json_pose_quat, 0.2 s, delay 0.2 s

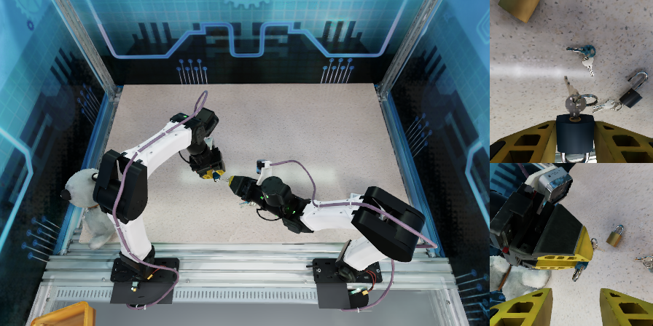R 241 31 133, 61 73 -30, 26 -55 -79, 30. L 285 98 95, -10 -30 -95, 22 -94 27, 24. Camera -177 -7 949, 51 1 -86, 0 -100 -1
{"right": {"position": [0.241, 0.031, 0.133], "rotation": [0.472, -0.806, 0.044, -0.355], "gripper": 0.030}, "left": {"position": [0.285, 0.098, 0.095], "rotation": [0.144, 0.982, 0.101, -0.066], "gripper": 0.024}}

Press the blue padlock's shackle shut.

{"right": {"position": [0.238, 0.032, 0.131], "rotation": [0.406, -0.793, -0.170, -0.421]}, "left": {"position": [0.286, 0.091, 0.100], "rotation": [0.245, 0.935, -0.258, -0.009], "gripper": 0.000}}
